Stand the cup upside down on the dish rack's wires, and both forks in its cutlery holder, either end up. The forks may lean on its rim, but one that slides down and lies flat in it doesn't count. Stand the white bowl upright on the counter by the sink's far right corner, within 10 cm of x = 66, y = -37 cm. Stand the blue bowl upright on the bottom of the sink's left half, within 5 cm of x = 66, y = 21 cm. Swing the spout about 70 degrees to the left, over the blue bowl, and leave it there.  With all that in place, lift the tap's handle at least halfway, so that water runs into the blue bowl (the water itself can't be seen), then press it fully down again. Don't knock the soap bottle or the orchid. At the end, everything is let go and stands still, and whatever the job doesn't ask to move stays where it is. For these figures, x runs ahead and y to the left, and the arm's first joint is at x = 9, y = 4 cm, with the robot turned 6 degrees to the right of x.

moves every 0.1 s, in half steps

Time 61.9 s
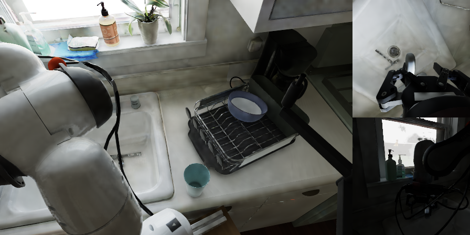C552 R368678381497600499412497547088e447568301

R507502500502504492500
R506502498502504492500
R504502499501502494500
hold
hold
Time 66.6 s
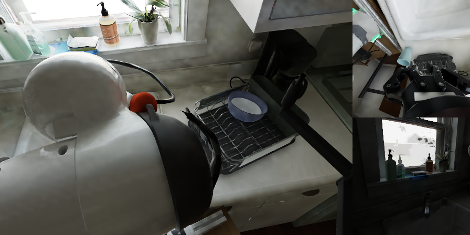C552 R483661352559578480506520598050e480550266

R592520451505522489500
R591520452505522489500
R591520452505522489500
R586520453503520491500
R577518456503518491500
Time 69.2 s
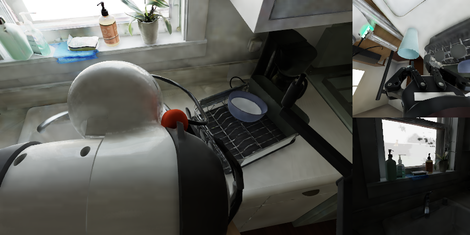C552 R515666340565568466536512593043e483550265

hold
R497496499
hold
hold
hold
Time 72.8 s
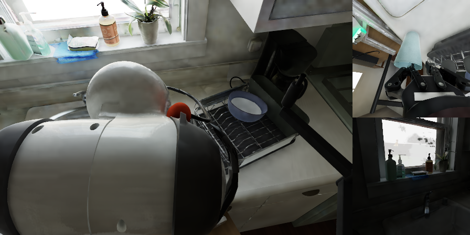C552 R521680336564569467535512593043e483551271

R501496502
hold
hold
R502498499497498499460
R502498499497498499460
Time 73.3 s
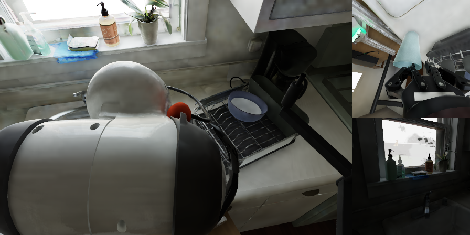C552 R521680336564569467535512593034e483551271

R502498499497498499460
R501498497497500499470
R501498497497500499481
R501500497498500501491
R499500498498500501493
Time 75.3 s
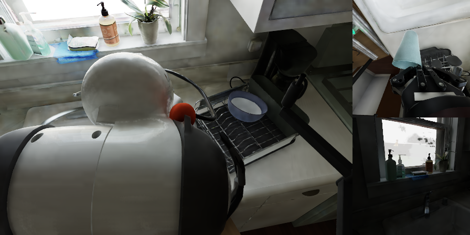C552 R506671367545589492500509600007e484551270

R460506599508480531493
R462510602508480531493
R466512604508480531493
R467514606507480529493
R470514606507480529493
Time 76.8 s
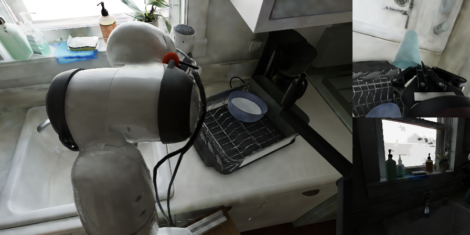C552 R493678418485598511457484589007e480563306

R534538602505472547493
R536542601504472550493
R536544598504472550493
R537550588504474550493
R536550577502478547493
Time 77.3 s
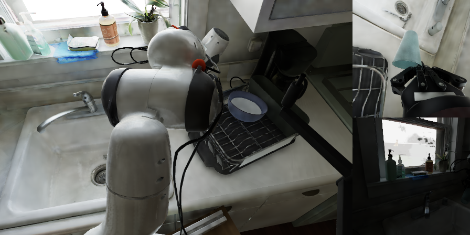C552 R499685430456590505447469579007e491579322

R530542564501484538493
R528534556502488532493
R521526551502490528493
R517518544502492525493
R515512538502496521493
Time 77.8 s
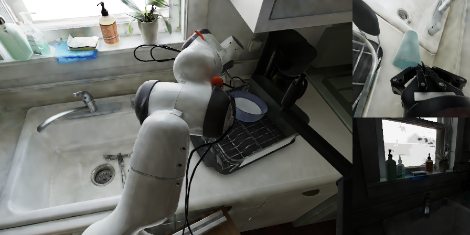C552 R504692436441581499445460573007e502596332

R515510533501500516493
R512510528500502514493
R509510525502502513493
R509506521501502512493
R508508519501504509493
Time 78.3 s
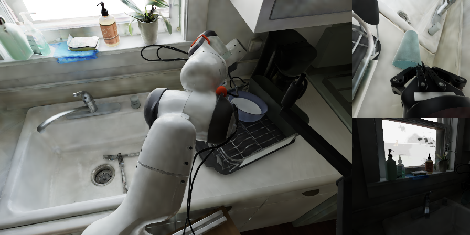C552 R505695438437577497445458572007e505605335

R509512518502506506493
R508510516502506506493
R508510516501506504493
R508510516502506503493
R508508516502508503493
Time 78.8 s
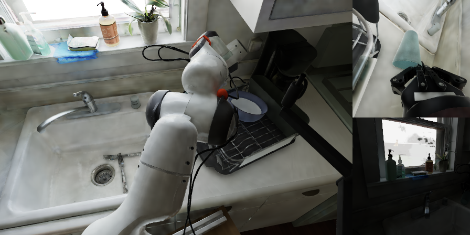C552 R505695438436576496445457571007e506607335

R509508513502508503493
R509508513502508503493
R509508513501508502493
R506506513501506502493
R504506509
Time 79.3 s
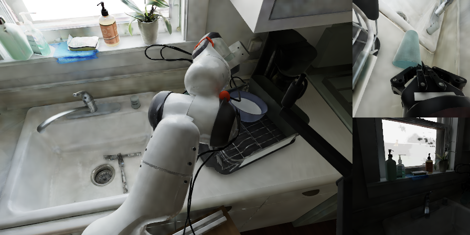C552 R506695439434575498447455572007e507608335

R501504509
R499504503
R498504501
R497504499
R497504499
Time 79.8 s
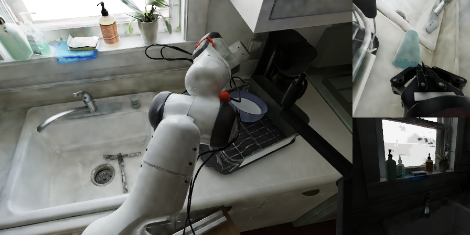C552 R506695440434575499448455572007e508609335

R497504499
R499504498
R499504498
R499504498
R499504498
R499504498
R499504498499500498529
R499504498499500498529
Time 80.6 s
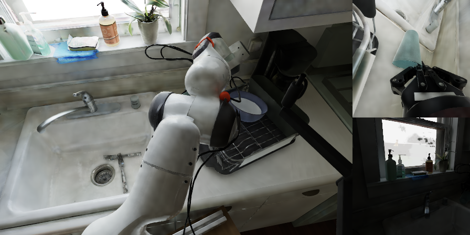C552 R506696440434575500448455573013e508609335

R499502498499500498527
R499492496500498500518
R509474499501498497508
R519466504501500494500
R540446510501502487500
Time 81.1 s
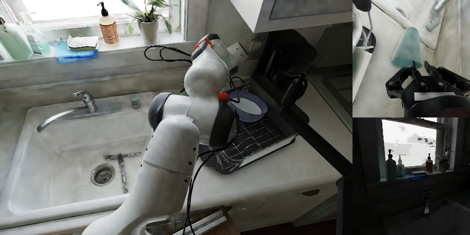C552 R506697442435576500448455573036e507609335

R558432515502506482500
R550416503503510469505
R537408490507514460505
R513414472506516451512
R491420451505518449508
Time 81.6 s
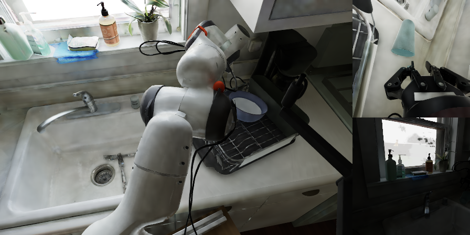C552 R515685448454588510445462574046e502599333

R477448433504518447521
R476474420505518449515
R476496413505520449527
R476510410506520451517
R472514411506520451517
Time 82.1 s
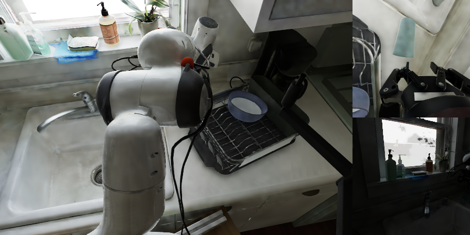C552 R510682444489597519443478579076e485579324

R468514411507520452509
R461514413507520452500
R460514414508520454500
R460514418510520453500
R464514423509518456500
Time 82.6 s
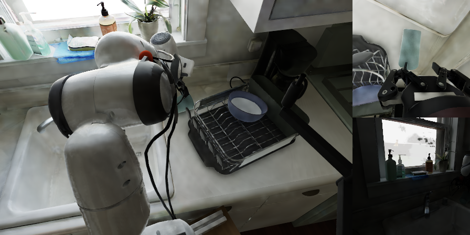C552 R502686435524594525448491585081e468572317

R477510436506514470500
R485508445507512474505
R498508453505512475505
R504510459505512475505
R502510467504510481500
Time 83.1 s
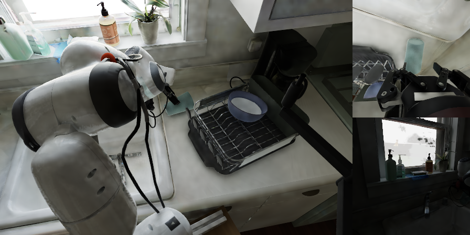C552 R495688428542587526453496588087e455572312

R503510472503508483500
R507508474502508484500
R510508475502508484500
R511506476501506487500
R511506476501506487500
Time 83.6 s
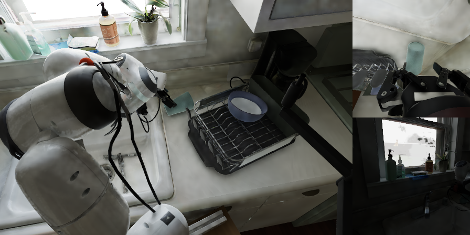C552 R493690426551582527455498589087e447575311

R510506475500508486500
R513504477499506488500
R514502478497506492500
R519500478497504495500
R523498480496504498500
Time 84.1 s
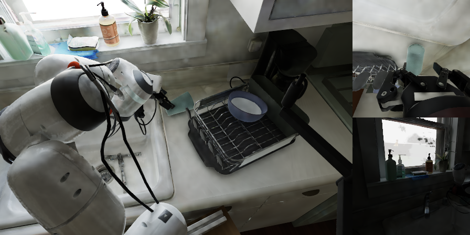C552 R492691426555579528456499590087e443577311

R523496480
R520496480
R514498481
R506498484
R499496488
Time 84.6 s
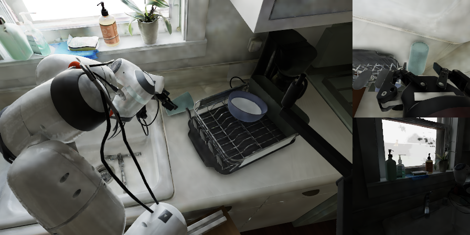C552 R495691424556578526458500591087e444577311

R496496493
R495496496
R496496498
hold
hold
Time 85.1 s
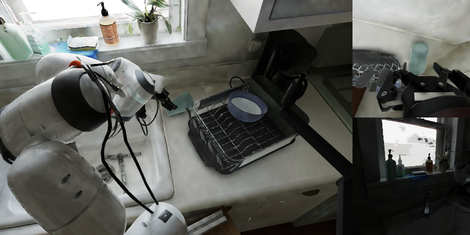C552 R494690423556579526458500591087e444575310

hold
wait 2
R501520502
R501538502
R502538503
R504544509
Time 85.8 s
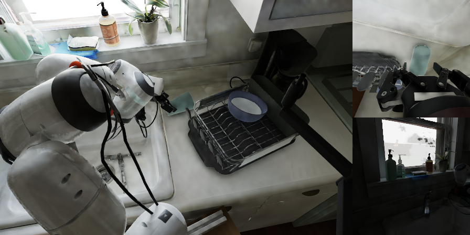C552 R494693421556579524458502591087e444576310

R507546514
R508546519
R508540519
R509536521
R507534522
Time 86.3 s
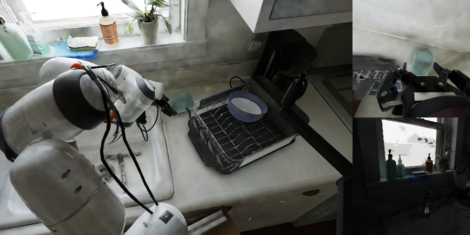C552 R494698421556579524458503591087e443578312

R505532523
R505530523
R505530523
R505530523
R505526526
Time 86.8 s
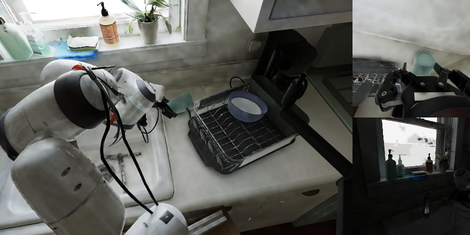C552 R494701421556579524457503590087e442580313

R505522526
R505518526
R505514526
R505514526
R505512523
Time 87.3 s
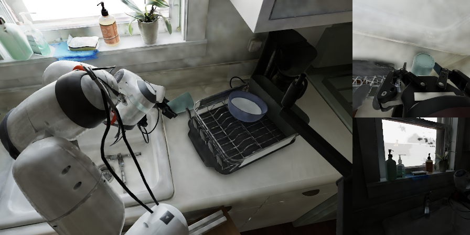C552 R495702422556579525458501591087e442581315

R504510517
R501506509
hold
hold
R498496497
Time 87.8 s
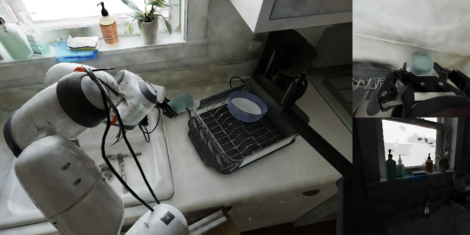C552 R495704424556579526458500591087e441584316

R499496496
R499496496
R499496496
R499496496
R499496496
R499496496
R499496496
R499496496500500500460
R499496496500500500460
R501498494500500500460
R501500494500500500460
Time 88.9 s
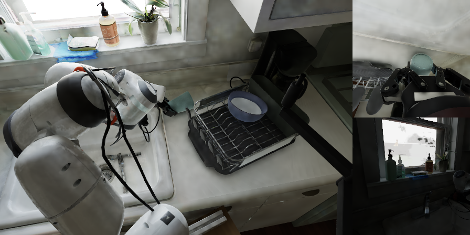C552 R495703424556579526458500591066e441584316

R501500494499500498460
R501500494499500498460
R501500494499500498460
hold
hold
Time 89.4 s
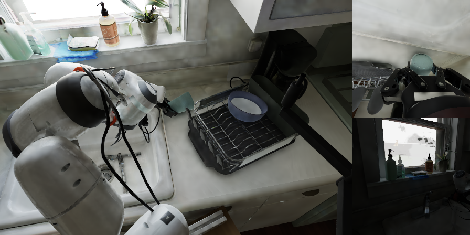C552 R495703424556579526458500591066e441583316

hold
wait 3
R498490501
R497482499
R493444497
R488410493
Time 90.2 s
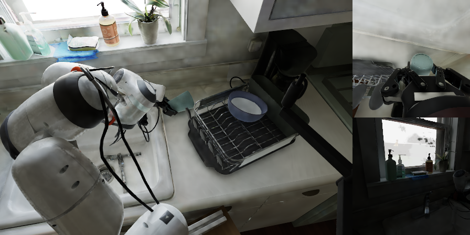C552 R495700424557578526458501591066e442581314

R488378489489494505490
R489358483479488509490
R498350482469480515490
R506346484463474517490
R514352486460472519490
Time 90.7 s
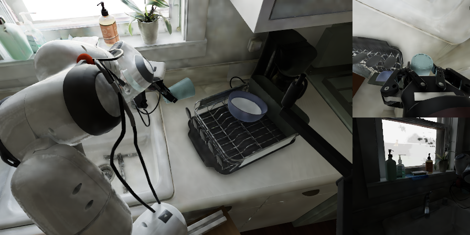C552 R494676420551584518449513585066e452567304

R517362486458470520490
R523384480457470521490
R528404477458470520490
R538430467457470519490
R547448462458472516490
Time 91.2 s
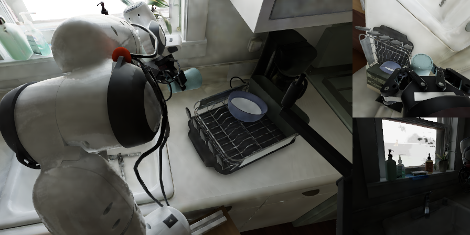C552 R501657412538593500431528567066e467560298

R553464457459472515490
R558470457459474515490
R560474456459474515490
R562474456461474517490
R562474456462474515490
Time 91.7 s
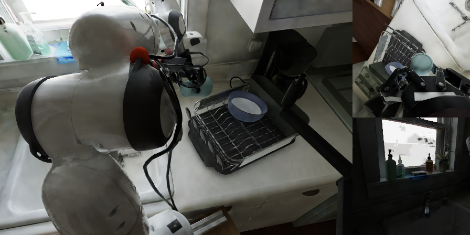C552 R513652400530593480417535544066e472559299

R563474458461474514490
R563474461461474514490
R564476463460474512490
R567480463460474512490
R569484464459474510490
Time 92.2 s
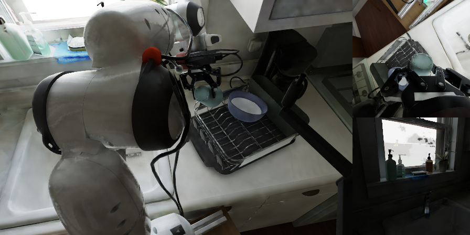C552 R525647386524589462407533518066e475560301

R571488465456474510490
R573490466455472508490
R574496468454470506490
R573502469454470506490
R571508470454470506490
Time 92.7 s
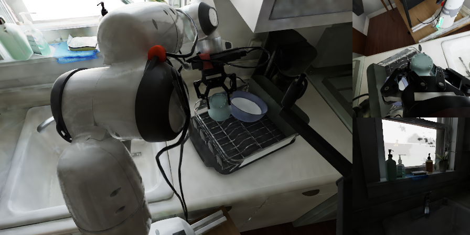C552 R536646374524579443403523492066e476564307

R569512471454470506490
R568512472454470506490
R564512477458472506490
R552510487468480502490
R545508492472484502490
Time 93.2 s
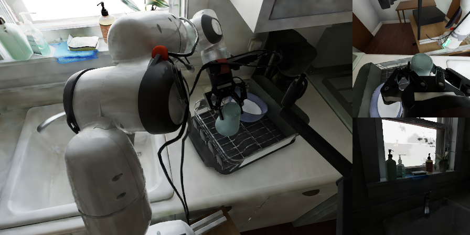C552 R546648366529565430405510470066e477568313

R540506495476486499490
R537504497478486500490
R532504501482490498490
R528504503486490497490
R527506501486492497490
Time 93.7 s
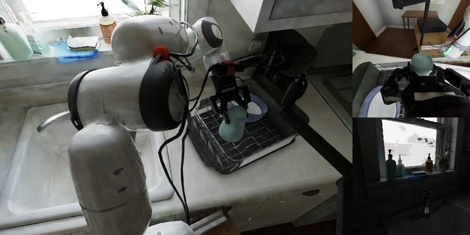C552 R550649363533558425408503462066e477570315

R526506500486492497490
R523506502489494495490
R523508502489494495490
R524508501491494497490
R521508503492494496490
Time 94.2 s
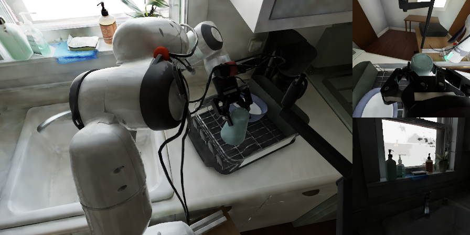C552 R552649361535554423409498458066e477571316

R519506507494496494490
R516506509496498493490
R513506513498498494490
R513506513498500494490
R515504512498500494490
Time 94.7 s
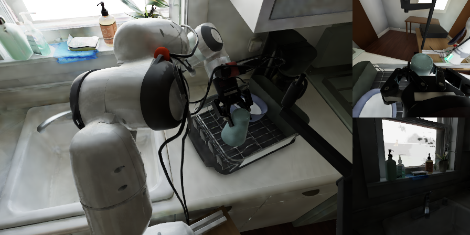C552 R552649360535552422410497457066e477571317

R512504511500500493490
R510502512500500493490
R506500513
R502500511
R500500507
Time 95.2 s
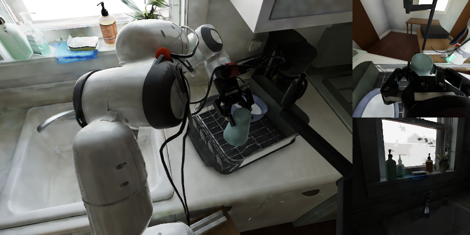C552 R554650362537551422410499457066e478572318

hold
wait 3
R498508497
R498516497
R496538493
R494558492
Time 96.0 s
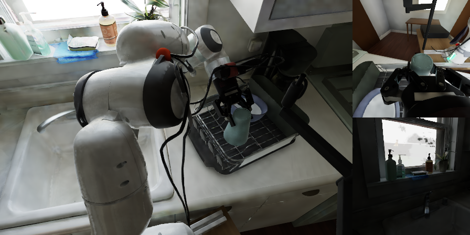C552 R554651362537550422410501457066e478573319

R495574489
R494582487501502504490
R492566488
R490558488503502505490
R489552491503502505490
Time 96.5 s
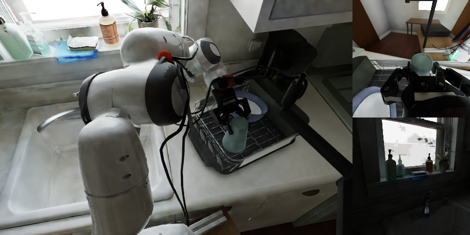C552 R554662361538549421410500457066e478576322

R488542489505502504490
R486538490505502504490
R486536490505502504490
R486532490503502505490
R488530489503502505490
